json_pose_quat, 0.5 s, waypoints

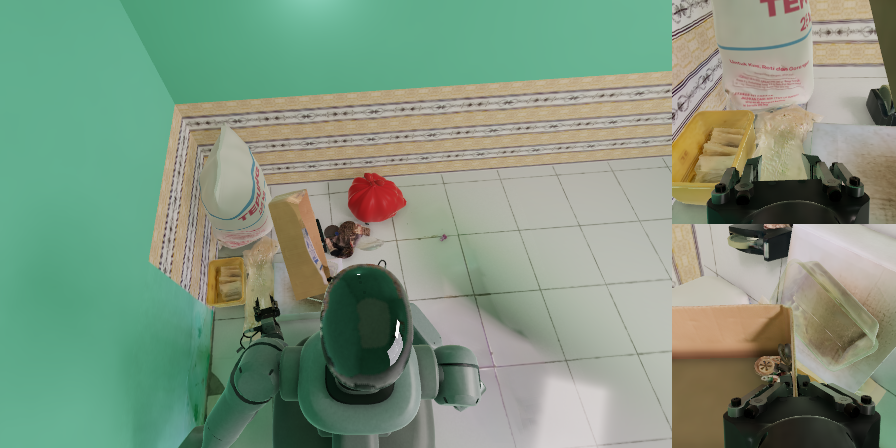R 369 111 288, 34 70 -62, -72 -23 -66, 4. L 313 350 221, 78 33 -53, 34 -94 -9, 44. Camera -90 34 1624, 46 3 -89, 4 -100 -1
{"right": {"position": [0.369, 0.111, 0.288], "rotation": [0.433, -0.785, 0.443, 0.026], "gripper": 0.004}, "left": {"position": [0.313, 0.350, 0.221], "rotation": [0.120, -0.866, -0.130, -0.468], "gripper": 0.044}}

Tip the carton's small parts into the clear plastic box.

{"right": {"position": [0.349, 0.157, 0.283], "rotation": [0.434, -0.766, 0.470, 0.068], "gripper": 0.000}, "left": {"gripper": 0.045}}
